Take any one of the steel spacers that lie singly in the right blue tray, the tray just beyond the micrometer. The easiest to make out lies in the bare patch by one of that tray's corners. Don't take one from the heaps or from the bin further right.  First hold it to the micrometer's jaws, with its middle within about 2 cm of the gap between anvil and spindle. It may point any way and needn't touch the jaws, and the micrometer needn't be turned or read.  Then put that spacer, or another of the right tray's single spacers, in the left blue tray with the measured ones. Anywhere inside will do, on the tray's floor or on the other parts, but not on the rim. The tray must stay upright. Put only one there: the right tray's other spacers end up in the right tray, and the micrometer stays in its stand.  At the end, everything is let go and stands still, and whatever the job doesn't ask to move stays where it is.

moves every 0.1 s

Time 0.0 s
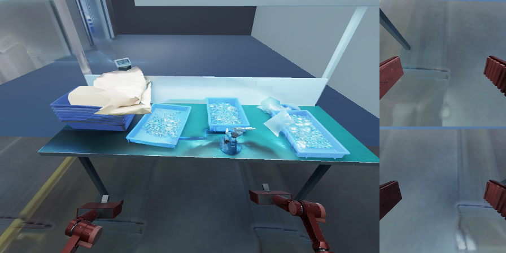C537 R592707374499575566600502499092e598653233 L395711366501573568600500499092e389653222 E500538

L501487499499501501460 B500500499
L500474501498503503460
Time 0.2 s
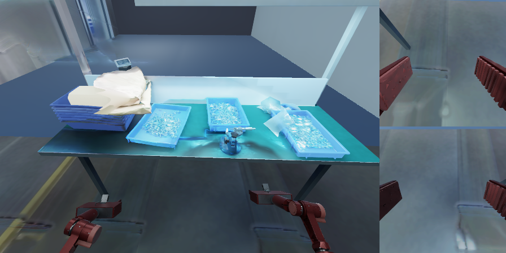C537 R592707374499575566600502499092e598653233 L396709365501573568600500499071e389653222 E500538

R498501501 L502461502498504504460
L503450501498505504471
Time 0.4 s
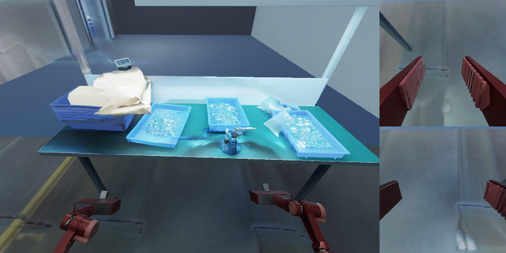C537 R592707374499575566600502499092e598653233 L397698365502575566600502495036e387653224 E500538

L504441501497506505487
L504437501496506506495
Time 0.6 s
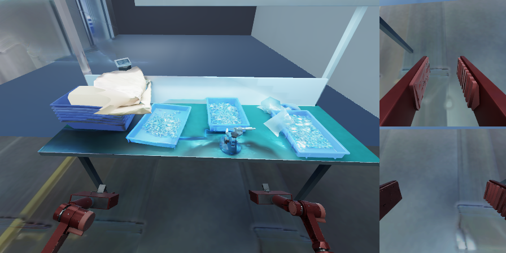C537 R592707374499575566600502499092e598653233 L398686365502577564599505490029e384652229 E500538

L504435502496506505500
L504433502497506505500
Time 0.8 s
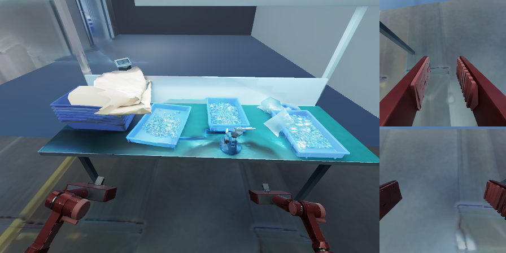C537 R592707374499575566600502499092e598653233 L400672364503579561599508485029e382652237 E500538

L504434501497506506500
L504434502497506506500
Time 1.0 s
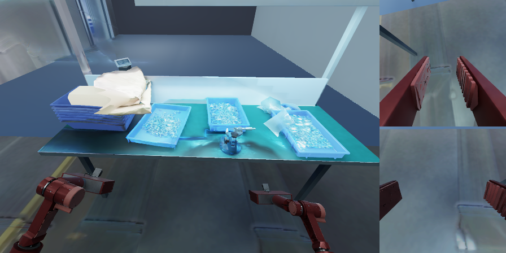C537 R592707374499575566600502499092e598653233 L401659364503581559597511480028e381650247 E500538

L503434502497505505500
L503435502498505505500
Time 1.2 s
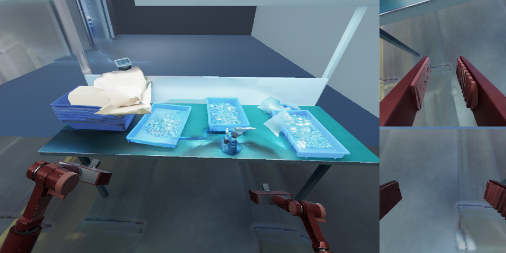C537 R592707374499575566600502499092e598653233 L403645364503582557596513476028e381647259 E500538

L502444502498505505500
L501452502498504504500
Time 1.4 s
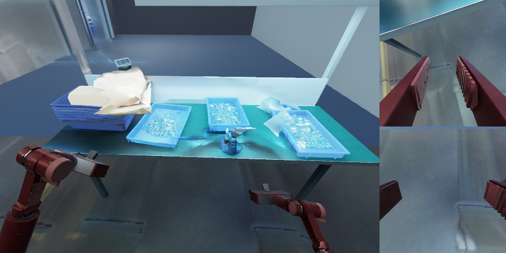C537 R592707374499575566600502499092e598653233 L403634364503583555595515472028e382643269 E500538

L501466501499502503500
L500476501499501503500
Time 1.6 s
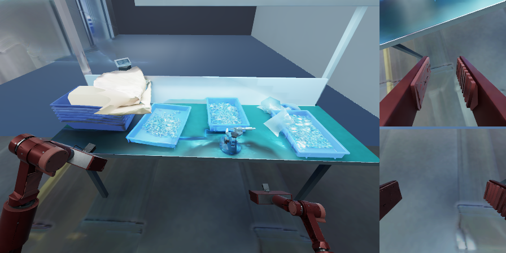C537 R592707374499575566600502499092e598653233 L404628364503584555594517470028e382639275 E500538

L498488501
L497495502
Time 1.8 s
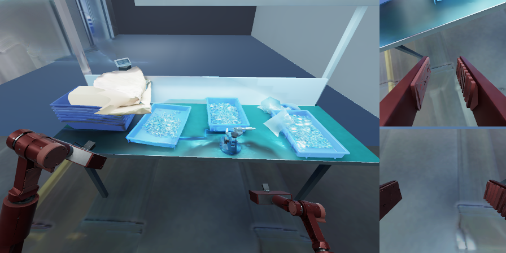C537 R592708374499575566600502499092e598653233 L404625364503583555594517470028e383638277 E500538

L497499501
L497499500
L497498500
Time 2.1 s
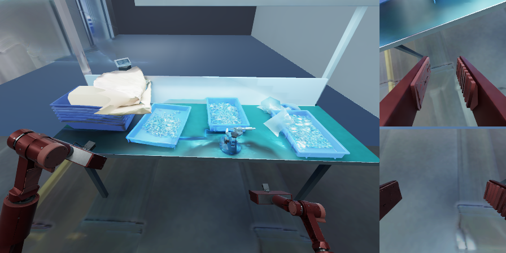C537 R592708374499575566600502499092e598653233 L404626364502584555594517469028e383638277 E500538

L498499500
hold
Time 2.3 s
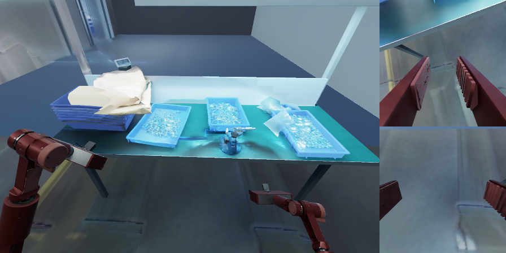C537 R592708374499575566600502499092e598653233 L404626364502584555594518469028e383638278 E500538

B504497495
B508494489
B512491485
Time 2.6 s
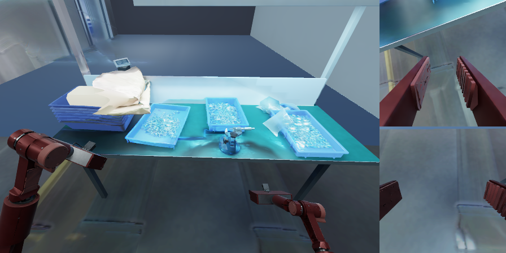C537 R593708374499575566600502499092e598653233 L405626365502584554593518469028e383638278 E500538

B515489482
B516488480
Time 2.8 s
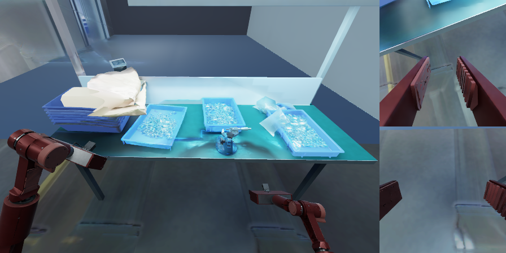C538 R595711375497575566600502501092e604657234 L407629361501584554594518472028e388641273 E500538

B517488480
B517488480
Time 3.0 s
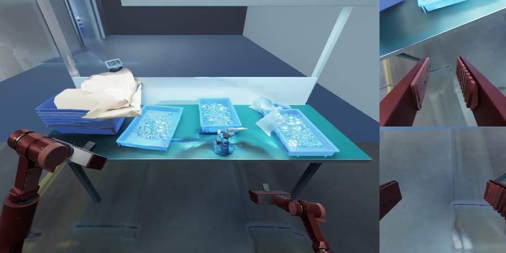C537 R596708373498575566600502501092e604654232 L408626360501584554594518471028e388638273 E500538

B517488480
B517488480
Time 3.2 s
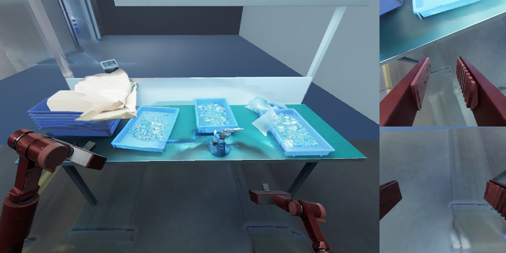C537 R596710375498575566600502501092e605656233 L409628361501584554594518471028e389640274 E500538

B517488480
B517488480
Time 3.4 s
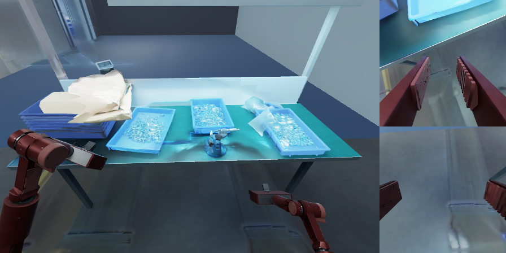C538 R589707373498575566600502501092e598653232 L402625359501584554594518471028e382637272 E500538

B516489480
B516489480
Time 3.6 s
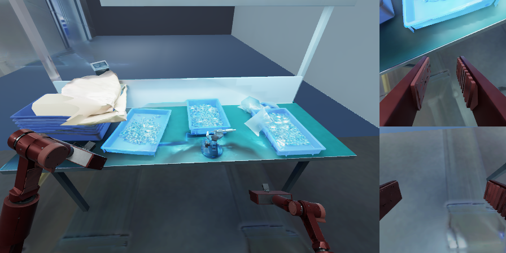C538 R595715377498575566600502501092e604661236 L408634363501584554594518471028e388646276 E500538

B516489480
B517488480
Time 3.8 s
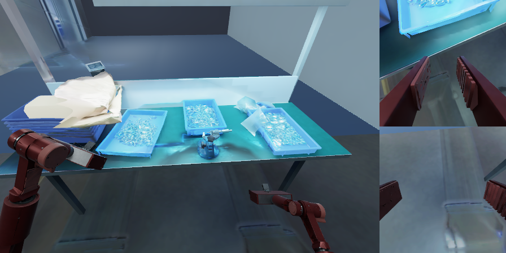C537 R592704374497575566600502501092e601650232 L405622360501584554594518471028e385635272 E500538

B517488480
B517488480
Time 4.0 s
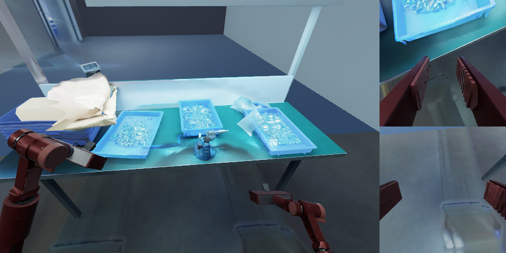C537 R594711376498575566600502500092e602656234 L407629363501584554594518470028e386641276 E500538

B517488480
B517488480
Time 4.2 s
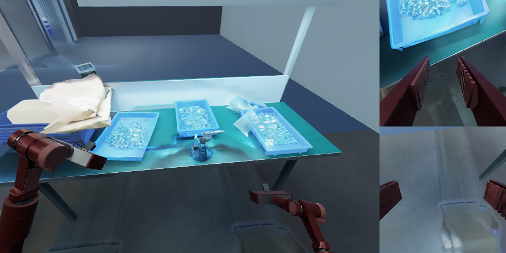C537 R596710374497575566600502501092e605655232 L408628359501584554594518471028e388640272 E500538

B517488480
B517489480
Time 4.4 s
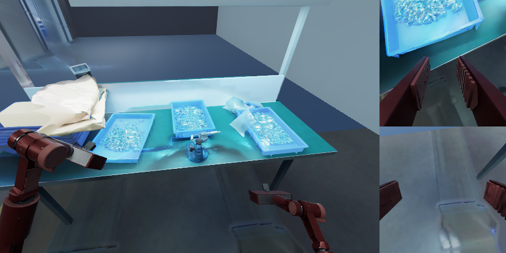C537 R596712377497575566600502501092e605657235 L409630362501584554594518471028e389642275 E500538

B517489480
B516489480
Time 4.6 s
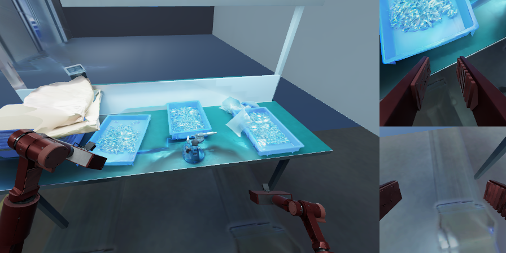C537 R591707372499575566600502499092e598653231 L404626361502584554594518470028e383638275 E500538

B516488480
B516488480
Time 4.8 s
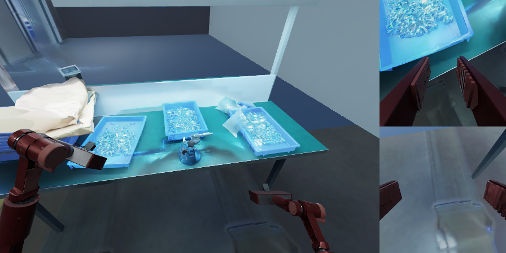C537 R596709375499575566600502499092e603655233 L409628364502584554594518470028e388640277 E500538

B517488480
B517489480
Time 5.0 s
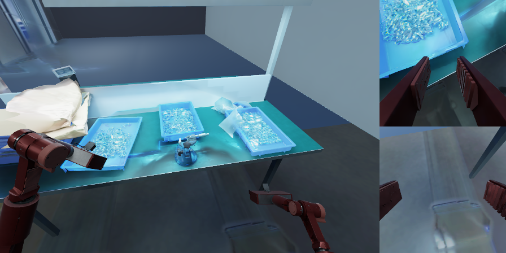C537 R594710375498575566600502500092e601656233 L406629362502584554594518470028e385641276 E500538

B517489479
B517489480
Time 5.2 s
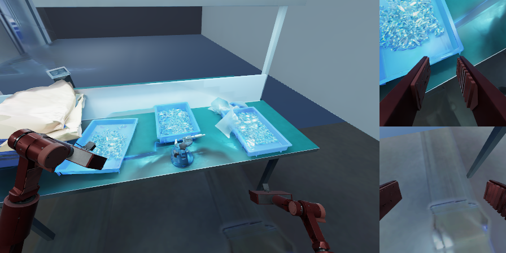C537 R595710375498575566600502500092e602656233 L408629363502584554594518470028e387641276 E500538

B517488480
B517488480
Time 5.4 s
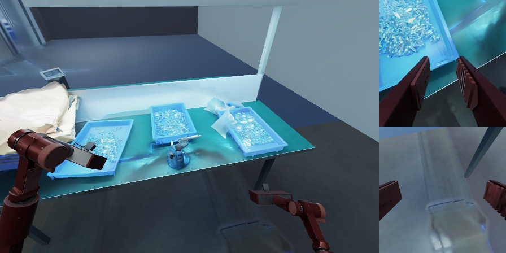C537 R595707378497575566600502502092e605652237 L408625363501584554594518472028e389637276 E500538

B517488480
B517489480
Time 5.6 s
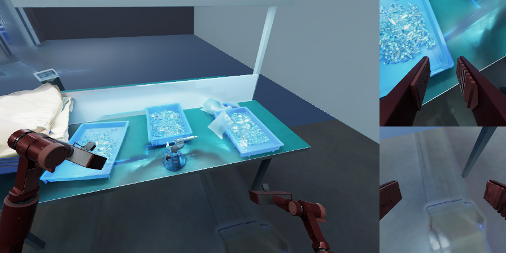C538 R596710374498575566600502500092e604656232 L409629361501584554594518470028e388641274 E500538

B517489480
B516489480
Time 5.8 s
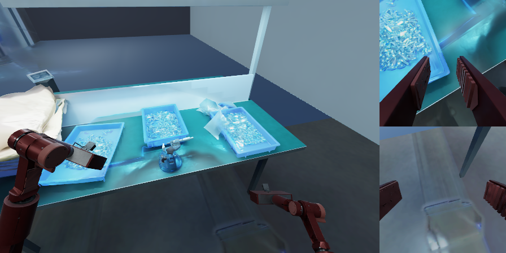C536 R596704379499575566600502500092e603650237 L409622368502584554594518470028e388635281 E500538

B516489480
B516488480
